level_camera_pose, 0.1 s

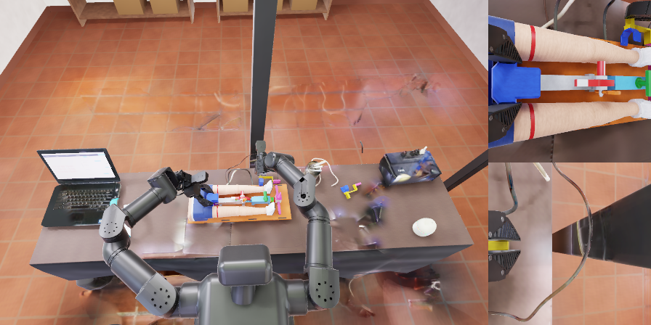R 88 1275 741, -3 94 33, 100 2 5, 12. L -172 1238 567, 50 87 3, 5 1 -100, 52. Camera 1339, 0 84 54, 100 0 0
R522819435497594533600502505012 L457809392550587503505501400052

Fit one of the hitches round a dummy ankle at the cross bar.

R522819435496594533600502505000 L457809392549587503505501400041
